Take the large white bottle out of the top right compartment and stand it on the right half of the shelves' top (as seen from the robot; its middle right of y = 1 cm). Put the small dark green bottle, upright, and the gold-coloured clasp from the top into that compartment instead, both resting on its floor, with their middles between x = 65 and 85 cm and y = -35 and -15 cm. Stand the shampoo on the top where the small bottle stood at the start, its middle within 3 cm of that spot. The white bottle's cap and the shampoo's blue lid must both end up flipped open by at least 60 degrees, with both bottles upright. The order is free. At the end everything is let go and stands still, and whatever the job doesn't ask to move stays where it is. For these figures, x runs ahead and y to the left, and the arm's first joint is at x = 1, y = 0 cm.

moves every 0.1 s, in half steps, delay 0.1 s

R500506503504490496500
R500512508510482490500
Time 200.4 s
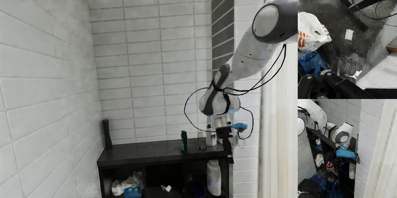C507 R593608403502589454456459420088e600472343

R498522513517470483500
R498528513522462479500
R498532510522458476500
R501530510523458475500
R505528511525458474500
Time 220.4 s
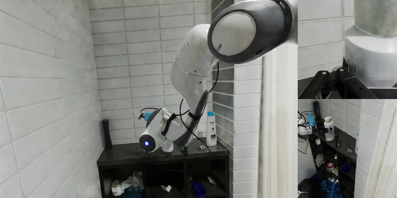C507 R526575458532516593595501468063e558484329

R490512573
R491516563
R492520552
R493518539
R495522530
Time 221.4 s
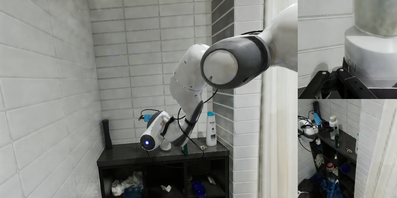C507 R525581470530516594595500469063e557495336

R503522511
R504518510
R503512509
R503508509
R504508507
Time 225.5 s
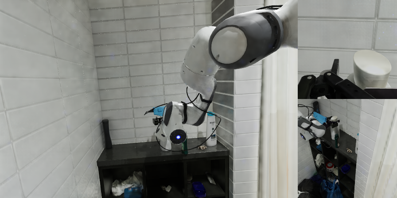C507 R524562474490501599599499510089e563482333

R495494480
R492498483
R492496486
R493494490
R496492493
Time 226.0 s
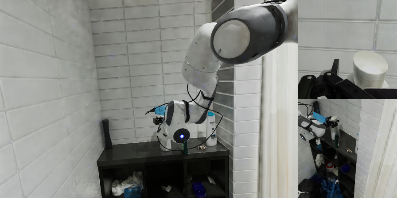C507 R523562473489501599599499511089e563480332

R499492496
R500494497
hold
hold
hold
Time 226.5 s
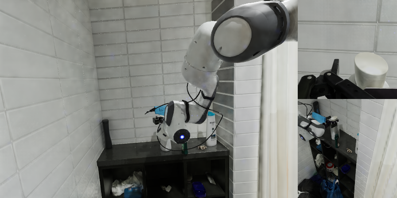C507 R523561472488500599599500512089e563480331

hold
hold
R500502500500500500460
R500502500500500500460
R500502500500500500460
R499500501500500500460
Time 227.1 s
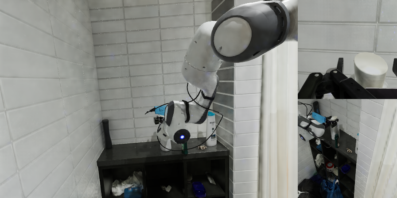C507 R523561472488500599599500512067e563480331

R499500501500500500460
R499500501500500500460
R499500501500500500460
R499500501500500500460
R499500501500500500460
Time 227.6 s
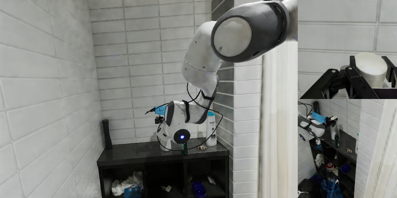C507 R523561472488500599599500512044e563480331

R499500501500500500460
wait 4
R499502501499500496490
R497504500500500492490
R496502501502500484490
R494502500501500477490
R494500500502500470490
R493500501502500468490
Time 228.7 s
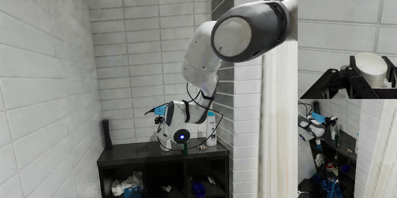C507 R523561472488500599599493512044e563480331

R493500501502500465490
R493500501502500465490
R493500501502502465490
R491500503502502465490
R493502504502504465490
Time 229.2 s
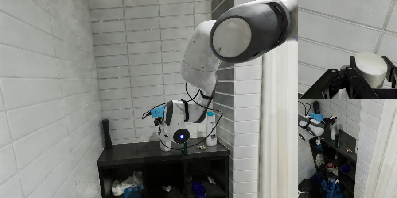C507 R521560471487499599595473513044e561480329

R493502504501504466490
R494502506501504466490
R493502507501504463490
R493502507501504463490
R491504508501504463490
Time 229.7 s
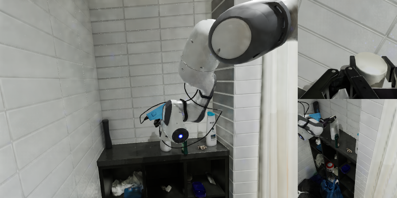C507 R520559470487500599588454511044e560480328

R491504508502504465490
R491504508502504465490
R491504508502502465490
R491504508502502465490
R491504508501504463490
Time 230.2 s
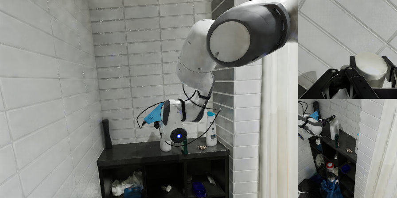C507 R518559470487500599577437510044e558481327

R491506508501504463490
R488506508501504463490
R488506508502504465490
R490506510502504465490
R490508510502502465490
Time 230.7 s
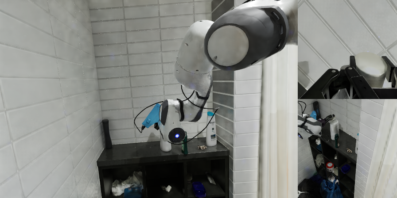C507 R517558470488500599562422508044e556482325

R490508510501502463490
R491508508501502463490
R491508508501504463490
R490508507502504465490
R489510505502504465490
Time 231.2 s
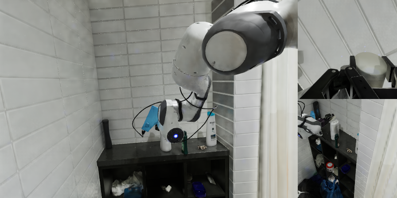C507 R515559470488501599545411506044e554483324

R487510507501502463490
R487510507501502463490
R490510507501502463490
R490510507501502466490
R490510507502504468490
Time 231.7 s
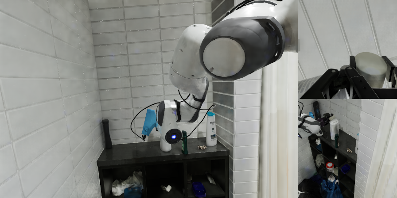C507 R514559470488501599527404504044e552485323

R491510505501504472490
R493510507499502476490
R493508507499502482490
R496508507497502489490
R496506507497502491490
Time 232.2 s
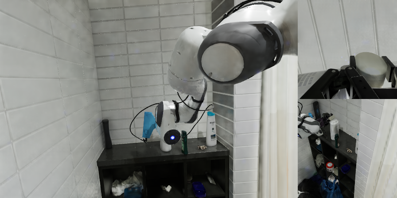C507 R513560470489501599516401503044e551486323

R497506506499502493490
R497506506499502493490
R497506506
R497506506
R500506503
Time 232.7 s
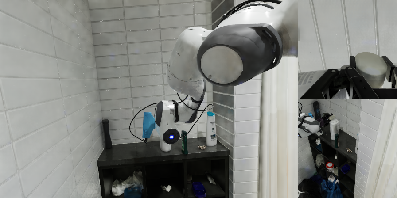C507 R512560470489502599513401503044e550487323

R503506503
R504504502
R504504502
R504504502
R503504500
R503504500
R503504500
R503504500
R503504500
R503504500499500501518
R503504500499500501518
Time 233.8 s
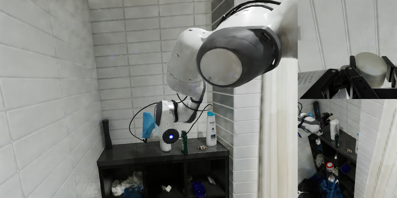C507 R512560471489502599513401503044e550488323

R503504500499500501518
R500502500500500503512
hold
R497490500
R496488501
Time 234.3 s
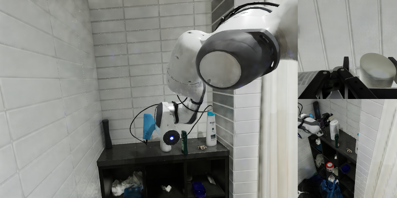C507 R513562471490502599513401504062e550488323

R497490500
R497492500
R500494500
R501494499
R501496499
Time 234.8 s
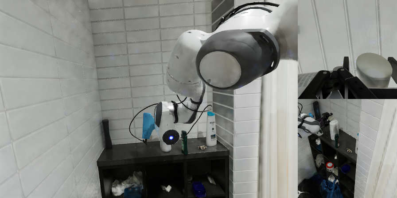C507 R512561471489502599514401503062e550487322

R505496470
R508496442
R510496418498502504500
R511498401498504507500
R512496391497508520500
R518496389496512531500
R519496390496514542500
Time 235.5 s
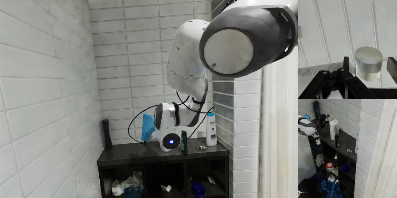C507 R513561459492502600522402503062e550482316

R521496394496516548500
R528502407496518551500
R532508420496518551500
R538516433495518552500
R544524444496518554500
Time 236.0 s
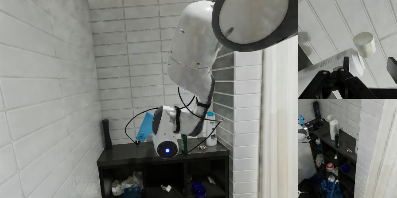C507 R516563445502503600551414502062e551475310

R549530456496518554500
R552536462496518554500
R556542472496518554500
R559546477497520555500
R561548486497520555500
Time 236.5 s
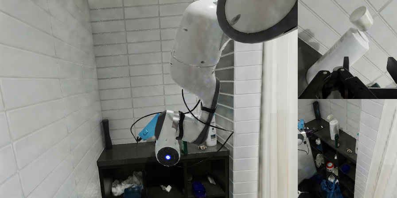C507 R525571439511509599577436497062e552474310

R561552489497520555500
R561554491497520555500
R561558491496518554500
R560562493496518554500
R554562493495516549500
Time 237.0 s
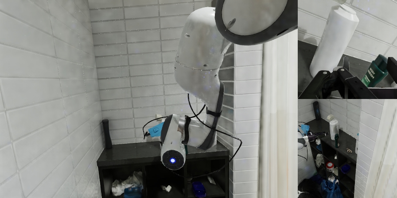C507 R536580438518515597593465488062e554474314

R540552495496514540500
R533548497496510534500
R526542495495508530500
R523540495495508527500
R521536496497506523500
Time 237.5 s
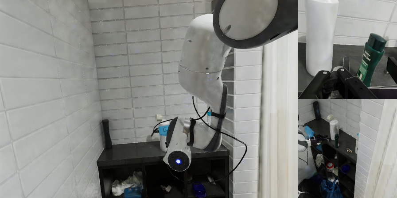C507 R543587438522521595597486481062e555475317

R518532496497506520500
R516532496497504517500
R516532496495504515500
R514530497497502514500
R513528496497502514500
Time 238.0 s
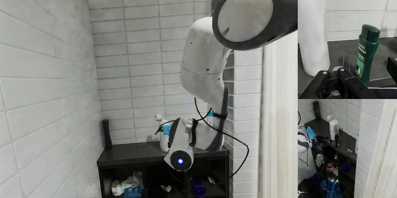C507 R546590438523524594597496477062e556475319

R509524497497500508500
R503520497497498506500
R501516499
R500516497
R500514497
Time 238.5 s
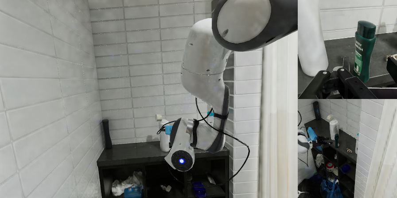C507 R547591437524525594597500476062e556476319

R500514497
R501512499
R501508499
R500506500
hold
